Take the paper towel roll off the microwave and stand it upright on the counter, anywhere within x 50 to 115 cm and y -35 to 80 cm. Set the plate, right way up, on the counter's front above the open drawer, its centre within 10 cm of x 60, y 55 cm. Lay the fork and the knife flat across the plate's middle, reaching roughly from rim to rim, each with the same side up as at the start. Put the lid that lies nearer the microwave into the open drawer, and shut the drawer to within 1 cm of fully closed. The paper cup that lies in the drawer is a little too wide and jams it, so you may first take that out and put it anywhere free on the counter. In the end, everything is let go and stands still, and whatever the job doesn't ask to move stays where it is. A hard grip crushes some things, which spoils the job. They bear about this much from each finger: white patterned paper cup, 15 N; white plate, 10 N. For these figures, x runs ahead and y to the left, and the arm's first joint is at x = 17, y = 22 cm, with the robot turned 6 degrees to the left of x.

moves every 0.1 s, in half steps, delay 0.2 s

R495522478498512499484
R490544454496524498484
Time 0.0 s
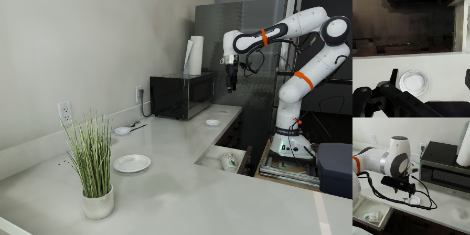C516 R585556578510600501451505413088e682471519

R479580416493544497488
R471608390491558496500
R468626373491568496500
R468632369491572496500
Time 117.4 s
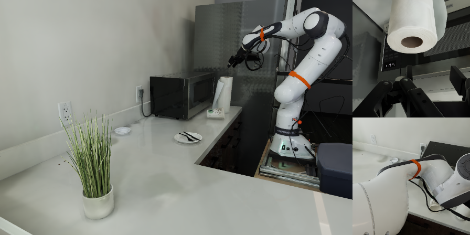C516 R601521669458572555421500439054e675468526

hold
hold
hold
hold
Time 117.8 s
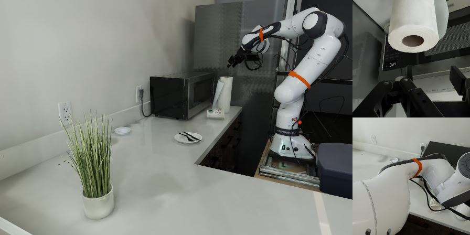C516 R600520669458572555420500439054e674467527

hold
hold
hold
hold
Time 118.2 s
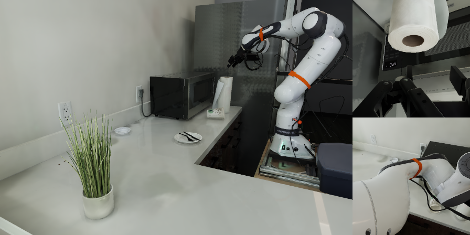C516 R600520669458572555420500439054e674467527

hold
hold
hold
hold
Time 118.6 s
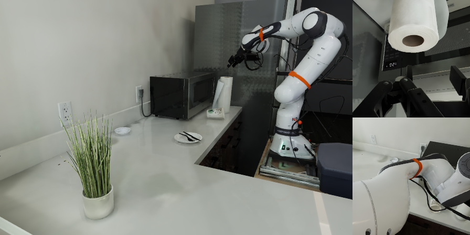C516 R600520669458572555420500439054e674467527

hold
hold
hold
hold
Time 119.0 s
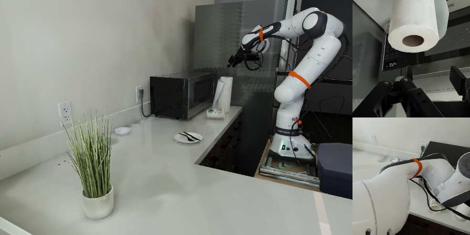C516 R600520669458572555420500439054e674467527

done
